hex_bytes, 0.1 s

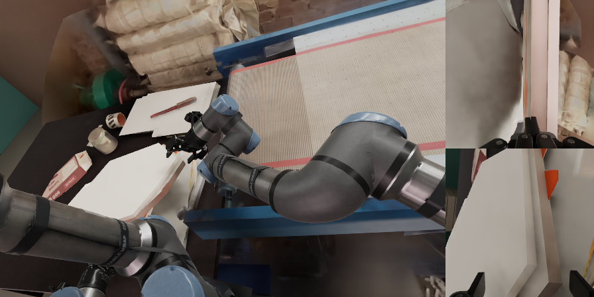R -438 683 595, -84 54 -8, 53 84 14, 87. L -630 655 297, -17 29 94, -11 -96 27, 2. Camera 899, -27 73 63, 94 35 0

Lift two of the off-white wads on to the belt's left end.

7FD80182080080080000C800800800800800800FFF
